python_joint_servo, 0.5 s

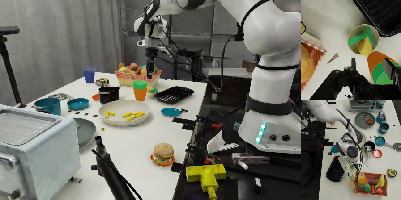R joints -32 53 -13 -73 23 120 -81, 561 -456 120, 3 17 -99, -47 87 13, 54. Camera 118 756 503, 31 -87 -38, -94 -34 0
arm.servo_j([-0.564, 0.929, -0.235, -1.278, 0.401, 2.090, -1.414])
arm.gripper.move(0.054)

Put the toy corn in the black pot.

arm.servo_j([-0.623, 0.922, -0.177, -1.315, 0.446, 2.107, -1.568])
arm.gripper.move(0.053)
